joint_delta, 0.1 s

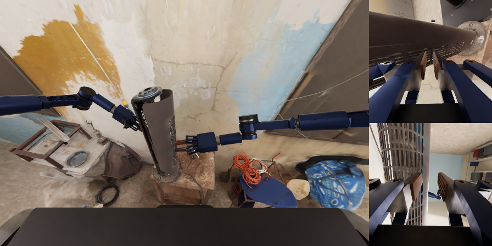R joints -23 52 -89 20 -31 -130, 367 36 356, -3 98 -21, -100 -3 0, 29. L joints 20 37 -66 19 -71 20, 467 207 352, -23 -77 -59, 17 56 -81, 12. Torso joints 130. Base. Camera 21 2 858, 71 0 -71, 0 -100 0

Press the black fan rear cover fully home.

R500503503500500500501 L499503501502496499502 B500500500
